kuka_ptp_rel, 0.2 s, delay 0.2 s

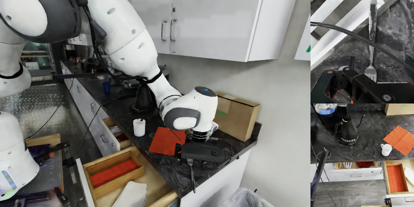R joints -47 44 22 -105 -10 147 -74, 591 -256 42, 9 13 -99, -78 62 1, 79. Camera 194 -592 511, 50 78 -37, 85 -53 2

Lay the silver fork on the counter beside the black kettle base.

PTP_REL {A1 0.30, A2 0.69, A3 -0.28, A4 0.27, A5 -0.10, A6 0.47, A7 0.05}
GRIP(80.3)
